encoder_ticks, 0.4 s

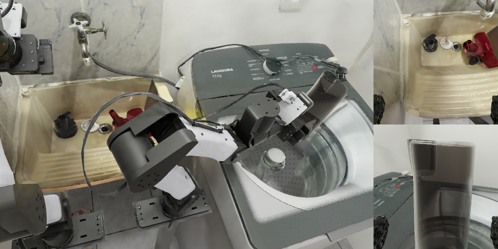R joints -76 61 21 42 -2 6, 93 -494 449, 28 -96 3, -95 -28 -11, 93. L joints 3 67 94 -81 5 5, 249 144 530, 58 -5 -81, -8 -100 0, 94. Camera -249 1 921, 57 -29 -77, -29 -95 14
1187,2737,2290,2521,2020,2122,93,2080,2807,3116,1122,2099,2107,94

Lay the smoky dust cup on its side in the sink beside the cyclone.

1227,2959,2320,2750,2115,2113,94,2080,2807,3116,1122,2099,2107,94
